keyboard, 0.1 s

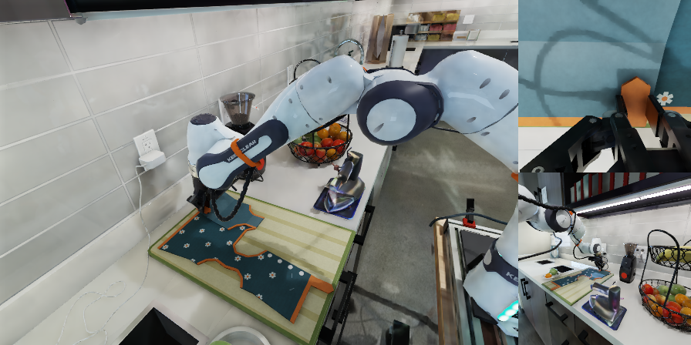R -232 561 666, -21 97 13, -51 0 -86, 25. Camera 603, -4 54 84, 100 7 0

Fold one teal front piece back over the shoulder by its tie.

> x19
